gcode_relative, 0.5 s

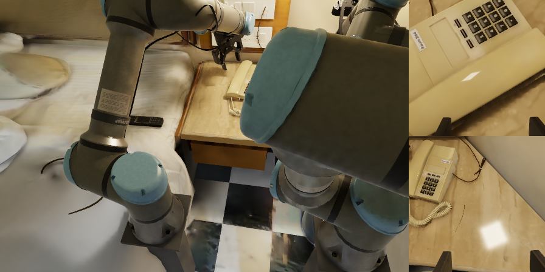R 440 -197 505, 49 12 -87, 8 -99 -9, 76. L 749 123 282, -4 -24 -97, -72 69 -14, 76. Camera -328 2 1023, 65 17 -74, 17 -98 -8

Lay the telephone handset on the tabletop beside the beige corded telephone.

T1 G91 G1 X0.0 Y0.0 Z0.0 A0.0 B0.0 C0.0 S75.8
T2 G91 G1 X-5.6 Y-19.9 Z2.1 A9.5 B-7.1 C-30.9 S75.7
